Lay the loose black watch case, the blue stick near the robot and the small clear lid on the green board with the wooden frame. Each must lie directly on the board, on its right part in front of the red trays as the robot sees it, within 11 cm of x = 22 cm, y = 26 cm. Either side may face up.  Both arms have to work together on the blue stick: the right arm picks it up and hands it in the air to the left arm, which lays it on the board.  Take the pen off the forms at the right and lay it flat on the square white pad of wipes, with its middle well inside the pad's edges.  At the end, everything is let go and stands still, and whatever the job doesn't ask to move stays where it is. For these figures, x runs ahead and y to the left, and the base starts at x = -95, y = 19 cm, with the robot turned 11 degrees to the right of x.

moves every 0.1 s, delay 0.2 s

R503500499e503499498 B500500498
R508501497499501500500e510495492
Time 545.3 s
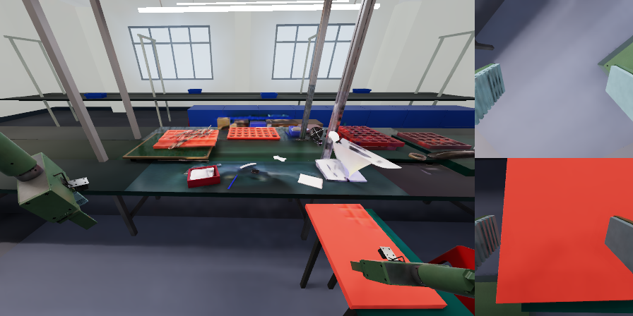C529 R600637320499584555600504496086e649639256 L399586328502596527572517433086e334568305 E500530

R517503495498503500500e519489484
R527503493498505499500e528483474
R535501491498506498500e535475468
R542498488498507498500e541464462
R545494487497508498500e545454458
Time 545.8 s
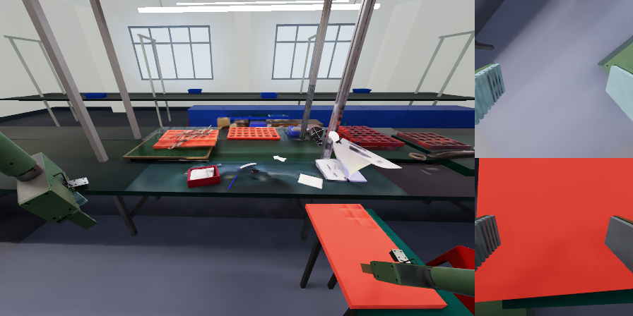C529 R612637317504585552599503488086e660631246 L399586328502596527572517433086e334568305 E500530

R546489487497508497500e545442460
R545482488498507497500e543432461
R540476490498505496500e538421465
R533471494498504496500e533412475
R524466499499503496500e525406485
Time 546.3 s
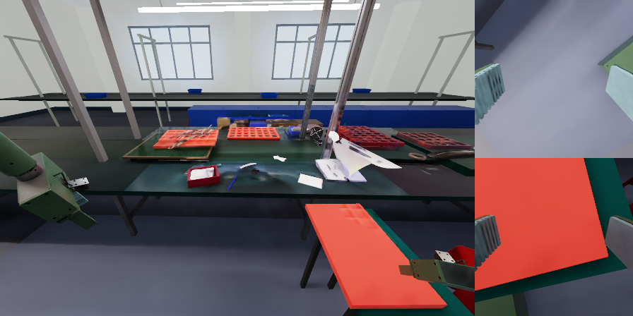C529 R635629311514587548597498474086e680600228 L399586328502596527572517433086e334568305 E500530

R512465504499501497500e516404496
R500464509498498498500e507402507
R485470512496496499500e499405522
R477468517498496499500e490411530
R465478517497494500500e483420538
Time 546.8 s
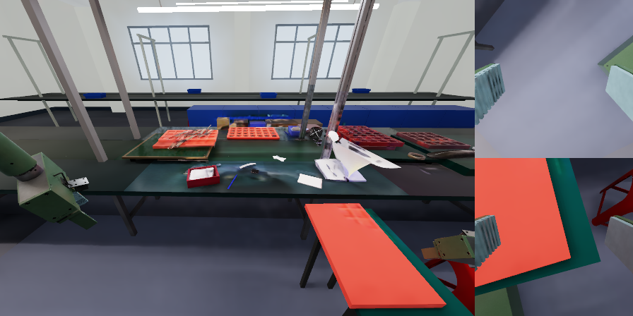C529 R640610315518587546596494473086e687552228 L399586328502596527572517433086e334568305 E500530

R457484516496493501500e477431542
R453490514495493502500e474442545
R453496510495494503500e473453542
R455500507495495503500e474463539
R462502503496495502500e477473533
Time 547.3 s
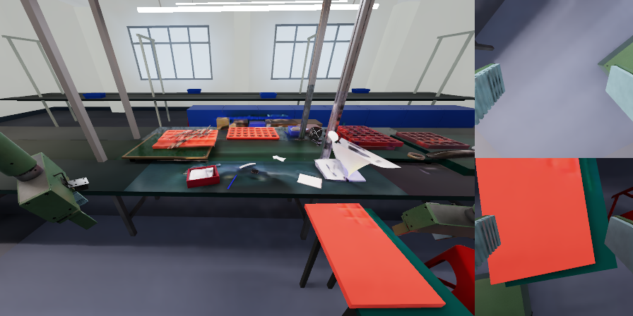C529 R617602324510590542599497484086e678518247 L399586328502596527572517433086e334568305 E500530

R471503501497496502500e483483523
R483503500498498502500e490491513
R494502499e496496505
R499501498
R500501498
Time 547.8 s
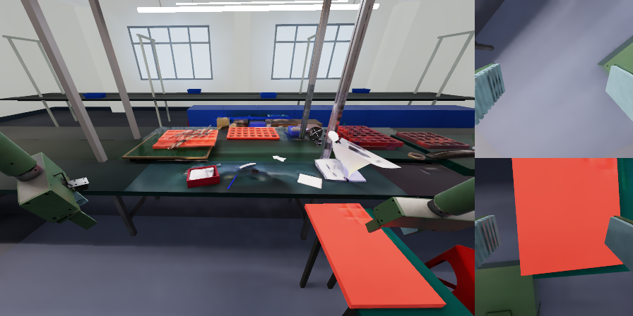C529 R604602326504592539599500489086e670508259 L399586328502596527572517433086e334568305 E500530

R500501498
R500501498
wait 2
B505500500
B510499500
B514499500
B518498500
B519498500
B519498500
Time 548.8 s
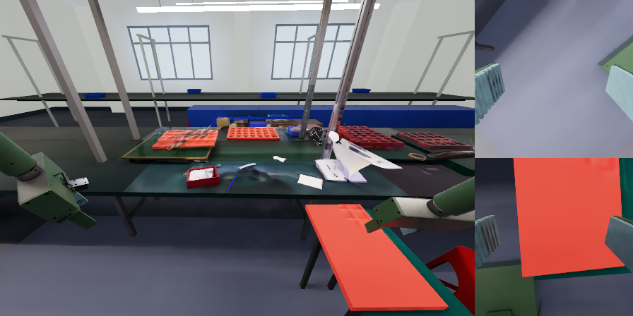C528 R606600328504592539599500490086e672506261 L401584328502596527573517433086e336566305 E500530

B519498500
B519498500
B519497500
B519497500
B519497500
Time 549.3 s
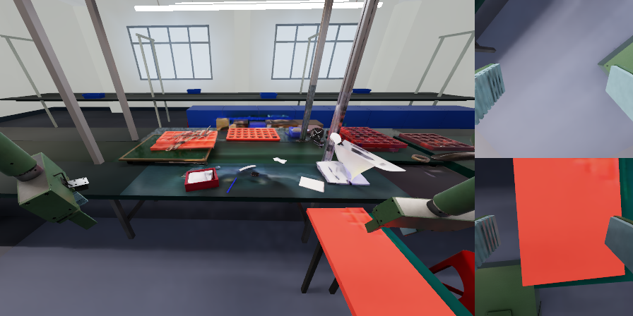C529 R605600328504592539600500490086e671506262 L399583327502596527573517434086e334566303 E500530

B519498500
B519498500
B519498500
B519497500
B519497500
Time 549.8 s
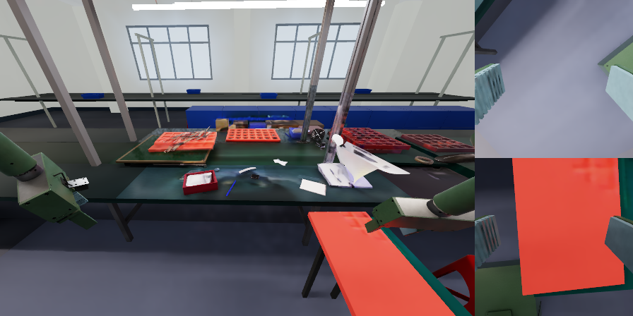C528 R608599327504592539600500490086e674505261 L402583327502596527573517434086e338565303 E500530

B519497500
B519498500
B519498500
B519498500
B519498500
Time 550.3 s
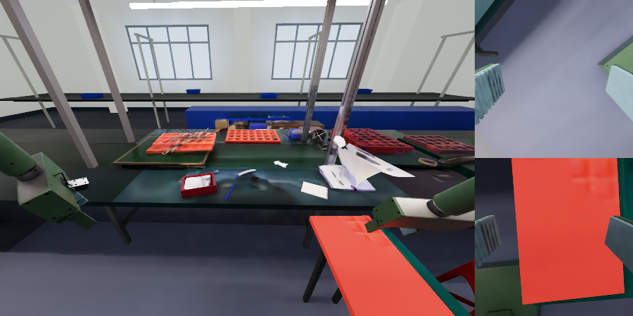C529 R603601334504592539599500489086e669506267 L398584335502596527572517433086e333566311 E500530

B519498500
B519498500
B519497500
B519497500
B519497500
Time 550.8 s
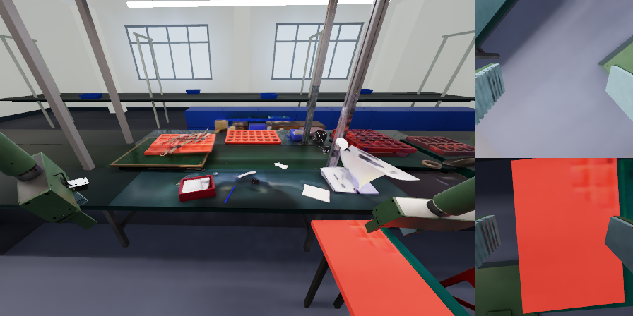C529 R606605332504592539600500490086e672510266 L401588331502596527573517434086e336570307 E500530

B519498500
B519498500
B519498500
B519498500
B519497500
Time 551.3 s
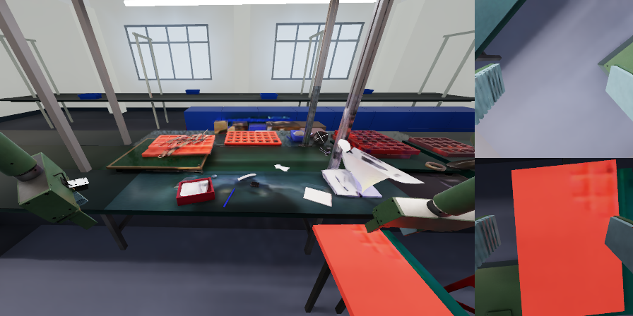C528 R607597330504592539599500489086e673503263 L402580332502596527572517433086e337563309 E500530

B519497500
B519497500
B519498500
B519498500
B519498500
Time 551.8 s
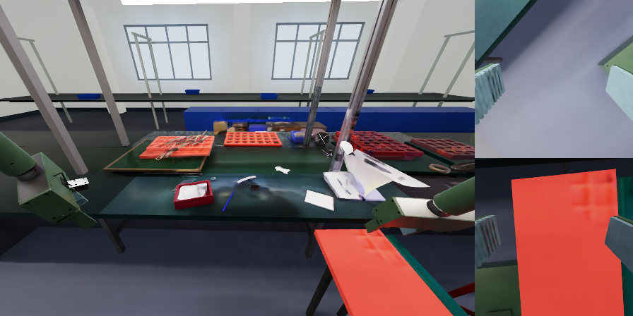C529 R604604330504592539599500490086e669509263 L398587330502596527573517433086e333569307 E500530

B519498500
B519497500
B519497500
B519497500
B519498500
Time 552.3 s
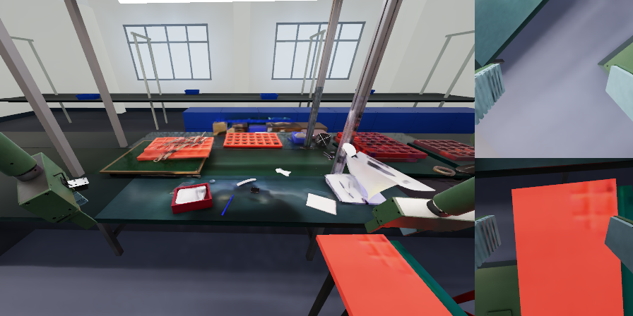C528 R604600327504592539599500489086e669506260 L398584330503596527572517432086e333566307 E500530

B519498500
B519498500
B519498500
B519498500
B519497500
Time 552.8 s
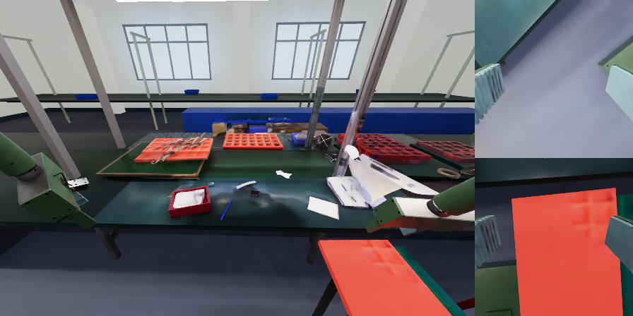C529 R605603327504592539599500489086e670508260 L399586330503596527572517433086e334568307 E500530

B519497500
B519497500
B519498500
B519498500
B519498500
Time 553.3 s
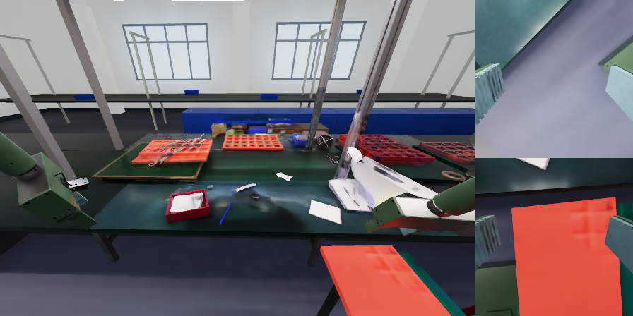C529 R602601325504592539599500489086e667507258 L396585326502596527572517433086e331567303 E500530

B519498500
B519497500
B519497500
B519497500
B519498500
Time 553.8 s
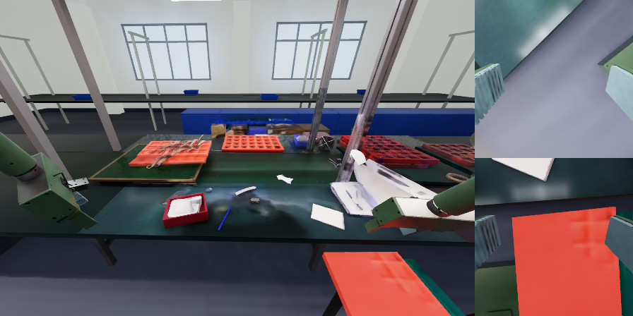C529 R606601328504592539600500490086e672507262 L400584328502596527573517434086e335567304 E500530

B519498500
B519498500
B519498500
B519498500
B519497500
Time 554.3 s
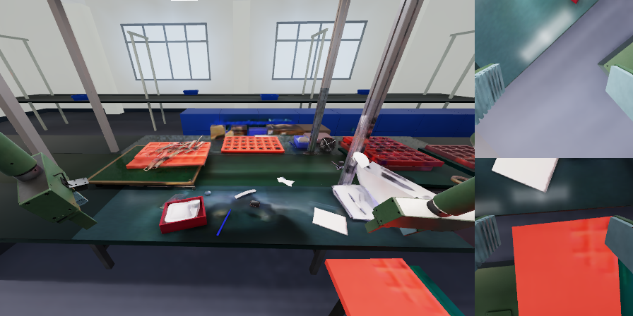C529 R603596327504592539599500488086e668502259 L398579330503596527572517432086e333562307 E500530

B519497500
B519497500
B519498500
B519498500
B519498500
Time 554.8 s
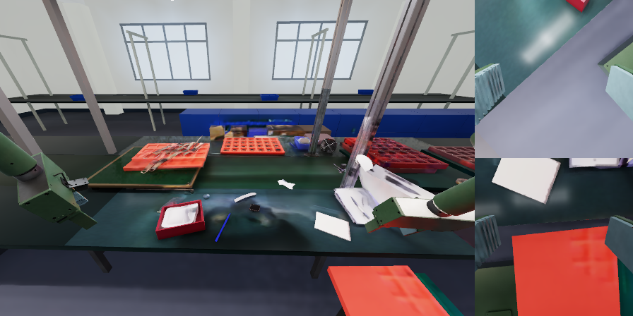C529 R605599327504592539600500491086e671505262 L400583326502596527573517434086e335565302 E500530

B519498500
B519497500
B519497500
B519497500
B519498500
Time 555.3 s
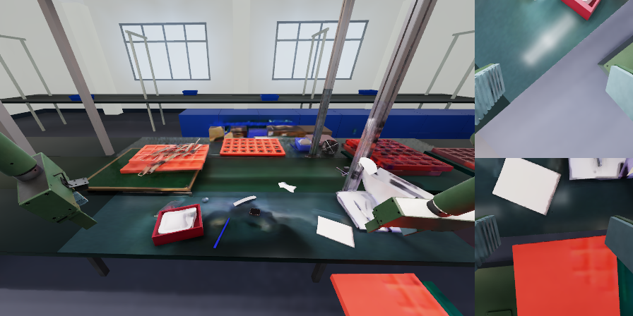C528 R604601330504592539600500490086e671506263 L399584329502596527573517434086e334566305 E500530

B514498500
B509499500
hold
hold
hold
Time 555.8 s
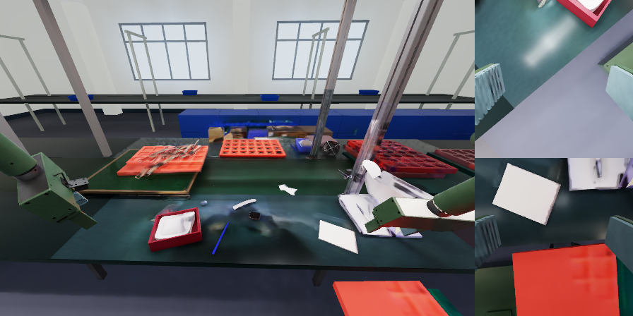C529 R603598325504592539599500490086e669504259 L397582326502596527573517433086e333564303 E500530

hold
L512506511499500500500
L524512523498501499500
L535517531496501499500e518493517
L540519536495501499500e521489520
L541519539496501500495
L542520538496501500495
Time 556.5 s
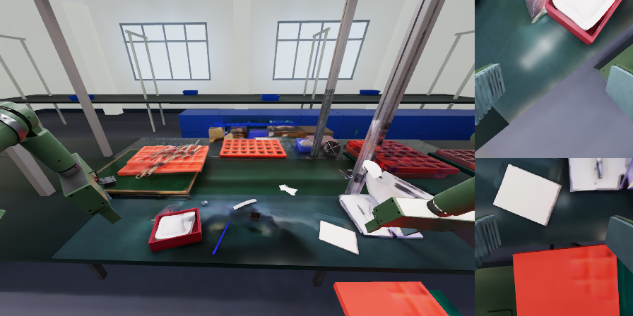C529 R603598325504592539599500490086e669504259 L411588338504597522572513432086e341564310 E500530

L542520537496501499495
L543521538496501499500e535500522
L543521538496501499500e537499521
L542520538496501499500
L542520538496501499494
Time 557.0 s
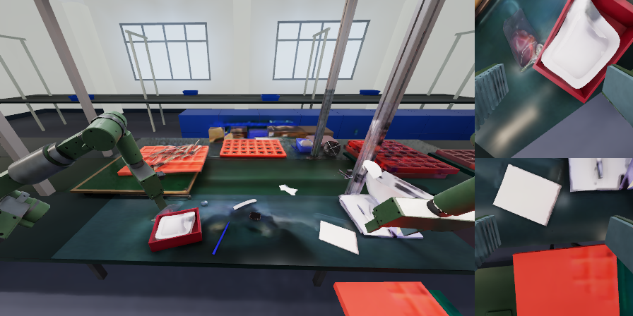C529 R603598325504592539599500490086e669504259 L433599359505599515571507430080e360564323 E500530

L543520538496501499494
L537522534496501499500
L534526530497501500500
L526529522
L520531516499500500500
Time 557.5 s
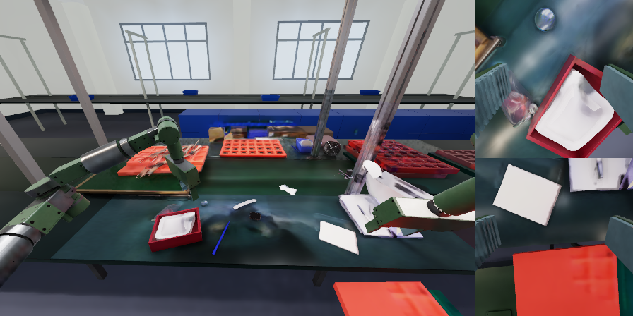C529 R603598325504592539599500490086e669504259 L453611378507599508570501428075e380566330 E500530

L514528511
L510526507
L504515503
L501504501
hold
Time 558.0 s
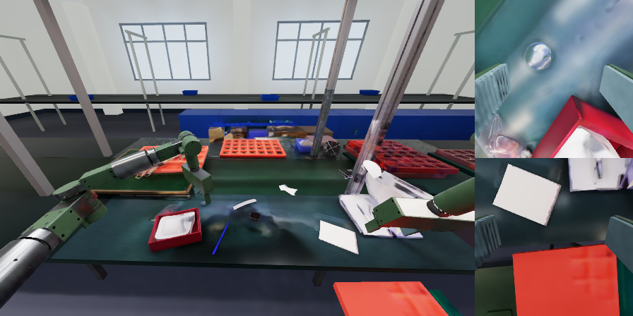C529 R603598325504592539599500490086e669504259 L460624383507600507570500428075e389570332 E500530

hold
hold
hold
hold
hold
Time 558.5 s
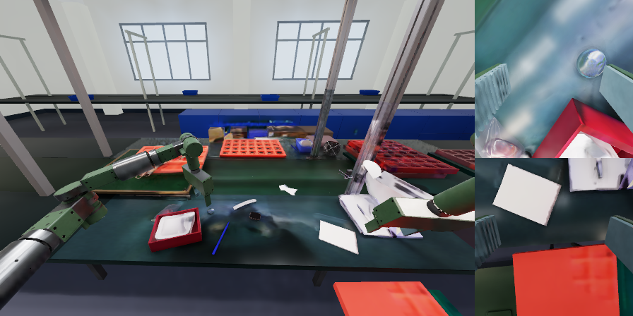C529 R603598325504592539599500490086e669504259 L460624384507600507570500428075e389571332 E500530

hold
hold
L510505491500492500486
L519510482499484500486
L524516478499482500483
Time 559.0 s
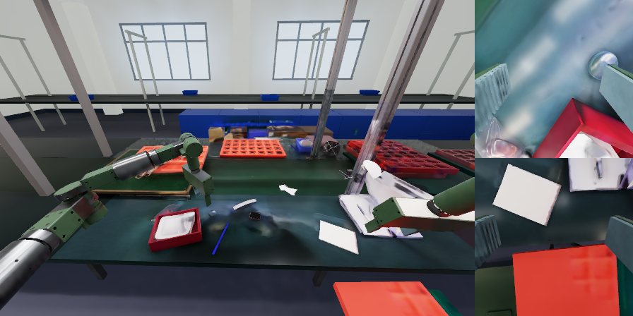C529 R603598325504592539599500490086e669504259 L461624383507599508574500433067e390572332 E500530

L524520478500481500486
L514519487500490500494
L504516496
L500509500
L500503500
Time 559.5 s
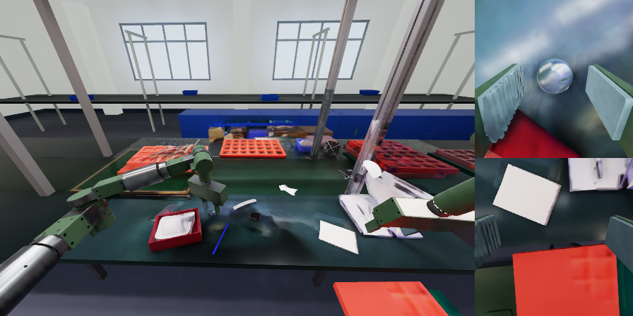C529 R603598325504592539599500490086e669504259 L470633375505600508587500451051e395577332 E500530

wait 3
L499501500
L500502500
L500502500
L500503499
L500503500
L500503500
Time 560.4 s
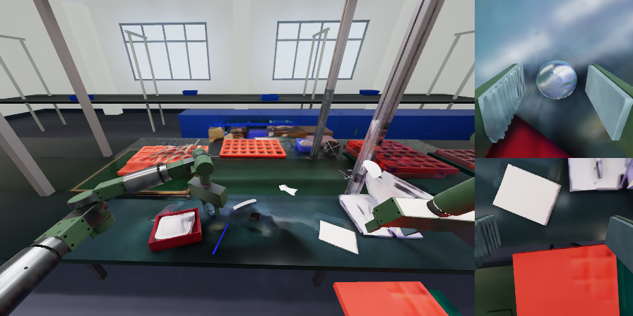C529 R603598325504592539599500490086e669504259 L470634375505600508587500451051e395578331 E500530

L500502500
L500503500
L500503500
L500503499
L500500500
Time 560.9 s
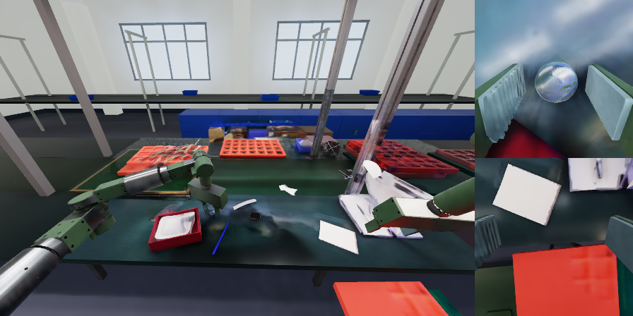C529 R603598325504592539599500490086e669504259 L470635375505600508587500451051e395579331 E500530

L500500500
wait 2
L500501500500500500460
L500500500500500500460
L500499499500500500465
L501500499500500500470
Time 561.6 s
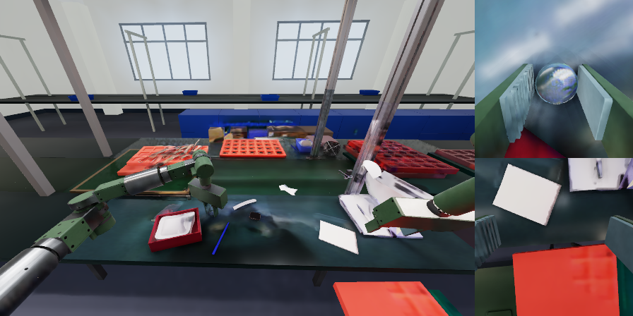C529 R603598325504592539599500490086e668504259 L470635375505600508587500451031e395578331 E500530

L500500500500500500470
L500500500500500500470
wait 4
R479504502499501500500 L499485500
R458507503499503500500 L498471501
R444509504498502499494 L487459510500504500490
R436511505498502499494 L476452519500508500490
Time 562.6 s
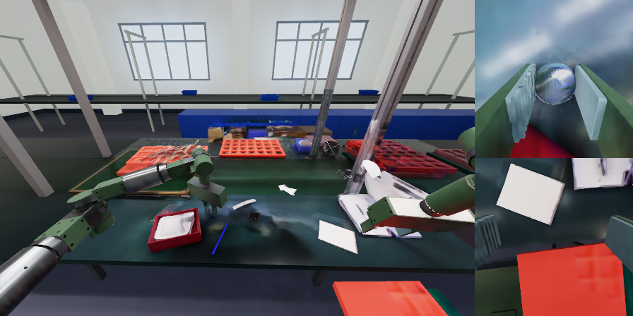C528 R598601327505592538599501485086e661500269 L473631377505600508587500451031e396576334 E500530

R434512505498502500494 L462465529500511500490
R434512504498502500495 L454482535500514500490
R433512504498503499494 L449493538500515500490
R433512504498503499495 L449497538500515500490
R434512504498503500494 L449498538500514500490
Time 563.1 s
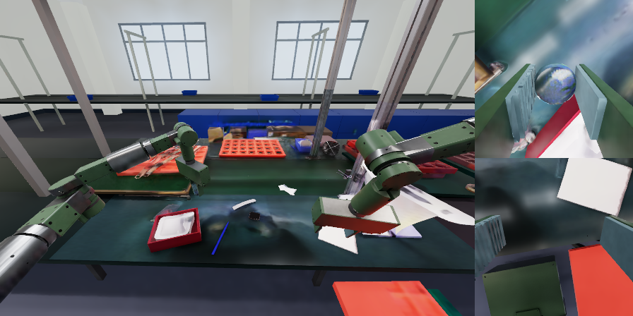C528 R563606331507593535598501479076e626491296 L453616392507600506573500431031e390566334 E500530

R434512504498503500495 L449498538500515500490
R435512504498503500494 L450497536501515500490
R434512504498504500495 L450497537500514499490
R435512503498504500494 L455500534500513499490
R433512503498503500495 L462502531500511500490
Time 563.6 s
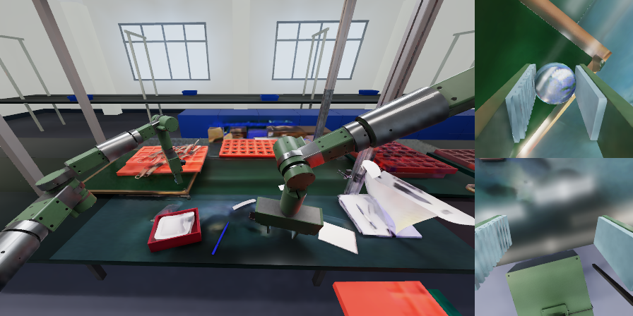C528 R528612334509595532596501472067e591495310 L425615412509600504549499413031e391561334 E500530

R462507501 L478502518500506500490
R463508501499502500495 L490509509500503500490
R445510505499504500495 L489520509
R442515502498502500500e447526511 L493518505
R450517502499502500500e459534509 L498512502
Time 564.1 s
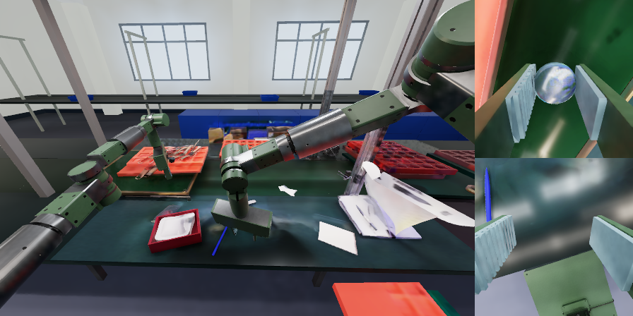C529 R498620337510595529594501466060e565509314 L413623423510599505538501408031e406560336 E500530

R464521500 L500506501
R474523498 L501502501
R488513499
R497504499e500510504
Re503506504
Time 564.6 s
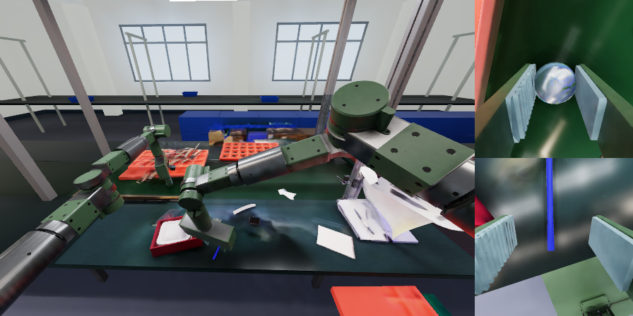C528 R480629334510596527593501464059e547521314 L410627420509599505539501408031e405560333 E500530

hold
hold
hold
hold
hold
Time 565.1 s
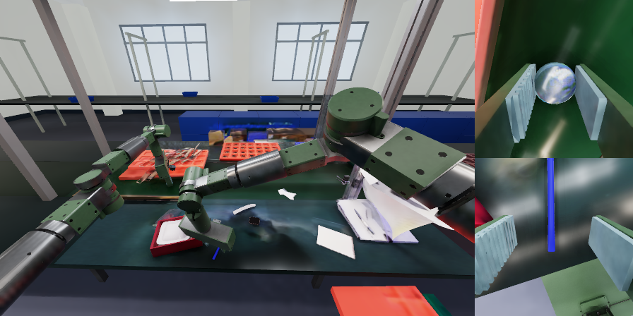C528 R480630335511596528593500464059e547523314 L410627420509599505539501408031e405560333 E500530

R499510500499499500469 L500500500500500500490
R499520499499499500469
R499519499500499500483
R499514499500499500494e504521509
R500507499e505517509
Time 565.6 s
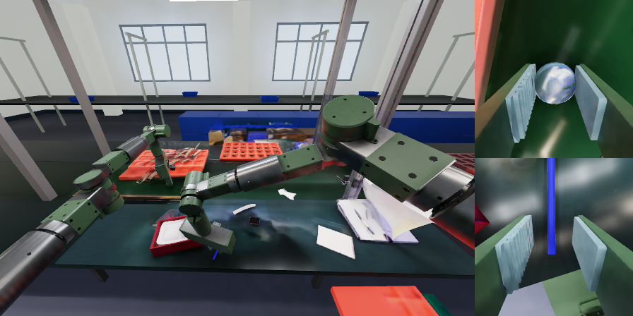C528 R480635335510596527594500466030e546526316 L410627420509599505539501408031e405560333 E500530

R500503499
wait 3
R500500500
R500501500
R500502500
R500502500e506514507
R500503500e507517508
R500504499
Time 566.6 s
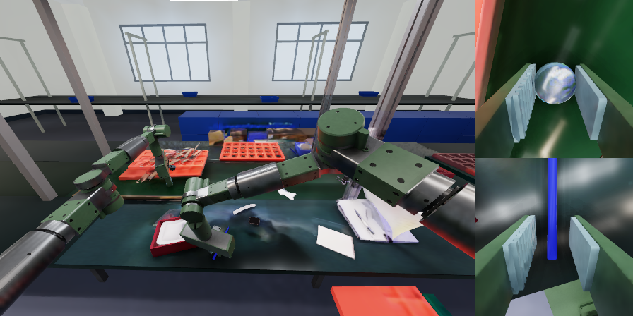C528 R480638335510596528594500466027e547532318 L410627420509599505539501408031e405560333 E500530

R500503499
R500502500
R500502500e505514506
R500500500
hold
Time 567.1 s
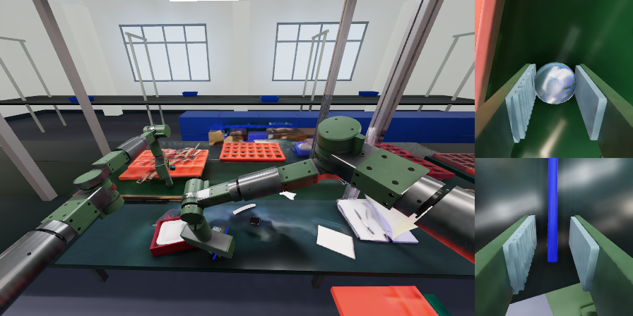C528 R480639335510596528594500466027e549536320 L410627420509599505539501408031e405560333 E500530

hold
hold
R500499500500500500473
R500499500501500500473e498496498
R500500500500500500489e498496498
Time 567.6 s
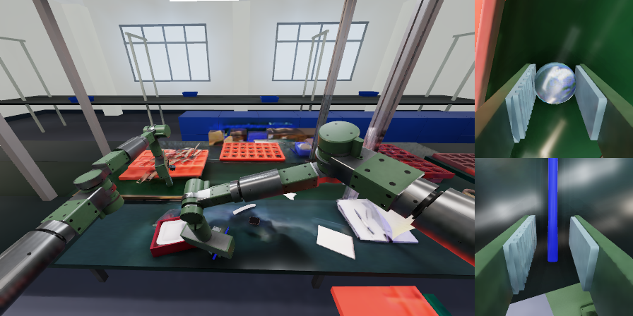C528 R479639335510596527594500466011e549539320 L410627420509599505539501408031e405560333 E500530

R500500500500500500494
R500499500500500500494
R500499500500500500494
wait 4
R500486500500499500494 L500499500500500500518
R500471501 L500499500500500500518
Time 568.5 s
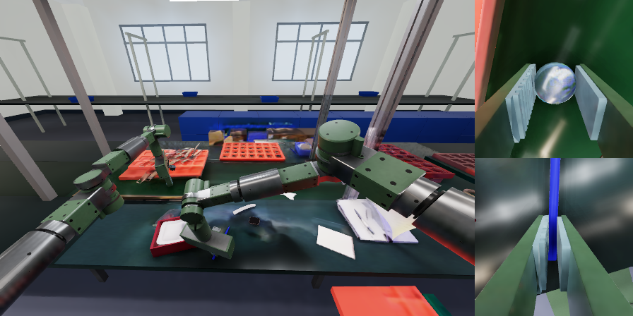C528 R479639335510596527594500466007e551537320 L410627420509599505539501408031e405559333 E500530

R502466502500486500494 L501486499500500500513
R504467502501474500494e528484508 L501472498
R506474504501472500494e532490510 L508471491500502499500
R503488503500485501494 L510479483
R504491503500485501494 L510477470501504498500
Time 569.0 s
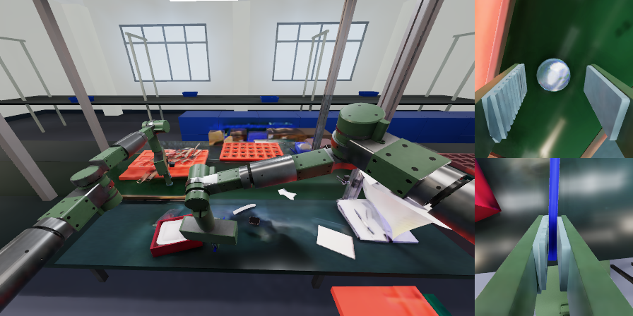C528 R481625334502596529600499497007e558530322 L413618419510599505538501407048e398558332 E500530

R504489502500475500494 L519481458501506497500
R506488503500472500494 L528487449501508497500
R506490503500472501494 L529491447500507497500
R506491503500473501494 L529491448500507496500
R506492503500472501494 L530491448500508496500
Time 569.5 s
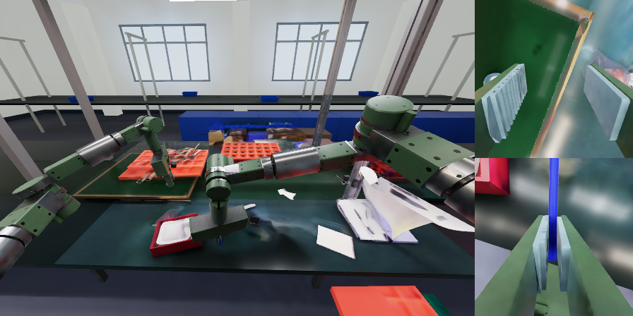C528 R484620336489596527592499540007e571529325 L425610396515599505528500404049e372563327 E500530

R505493502500472500494 L531491448501508497500
R506494502500472500494 L531491447501508497500
R505494502499472501494 L531491447500508496500
R506494502499473501494 L531491448500507496500
R506495502500473501494 L531490448501507497500
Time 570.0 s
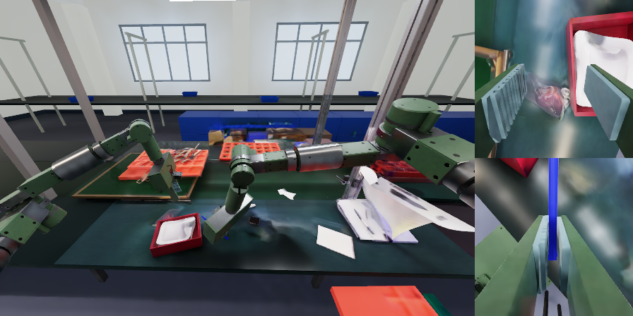C528 R487617337477596517556499583007e585532328 L442605368523597502514499401049e364568324 E500530

R506495502500472500494 L531491449501507497500
R506496501499472500494 L531492450500507496500
R505496501499478500494 L533501460500506497500
R504497501500483500494 L534509471500505498500
R502498500500491500494 L529514485500503499500
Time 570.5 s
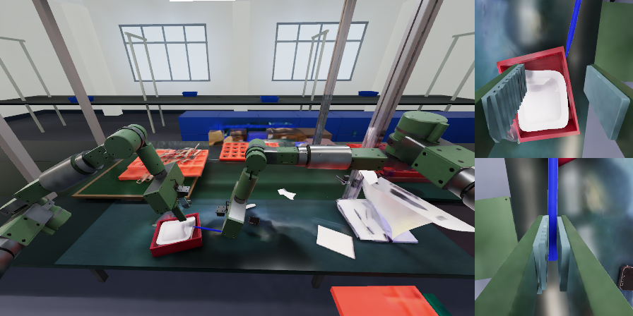C528 R489614337471596503509499600007e593537329 L459601342529596500502499400049e366570324 E500530

L522516495
L512510499
L503502499
hold
hold
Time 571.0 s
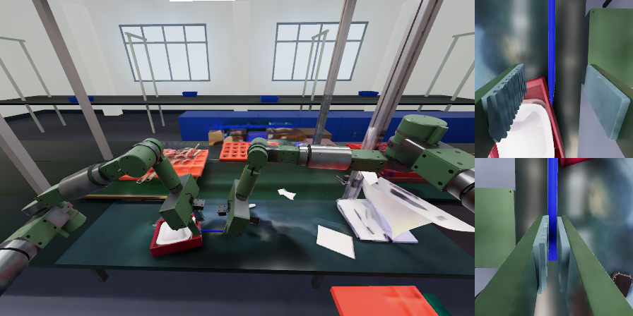C528 R490614337471596501501499600007e594539330 L468608337529596499499499400049e373574326 E500530

L500509502500499500479
L500518504500499500479
L502518502500500501490
L503515500
L502508500500500500472
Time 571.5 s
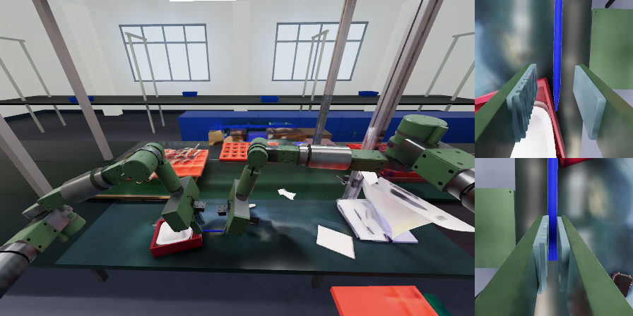C528 R490614337471596501501499600007e594539330 L468613339529596500500500400029e373576326 E500530

L500502500500500500473
L500499500500500500489
hold
hold
hold
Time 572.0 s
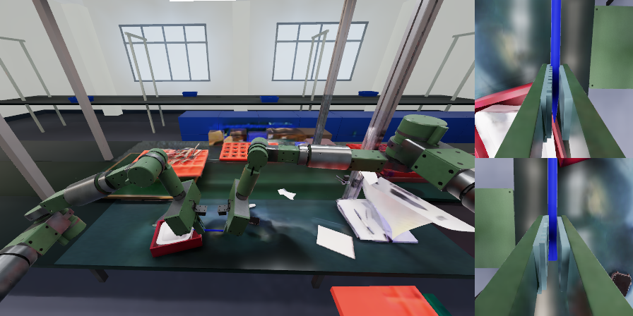C528 R490614338471596501501499600007e594539330 L469615338529596499499500400006e373578326 E500530

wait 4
R500500500500500500528
R500500501500500501528
R500500501500500500516
hold
hold
hold
R511492500
R523485500
R542483504502510501500 L485500505
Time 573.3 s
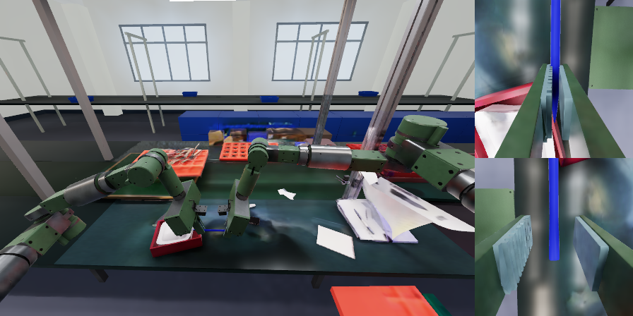C528 R492613337471596500501500600034e599538329 L469615338529596500500499400006e371578325 E500530

R554485505503519502500 L470500510
R558489508505524503509 L460501529
R556496509505526503509 L458501544
R556497508505527503507 L456501550500500501496
R556497508505528503505e544477474 L456501551
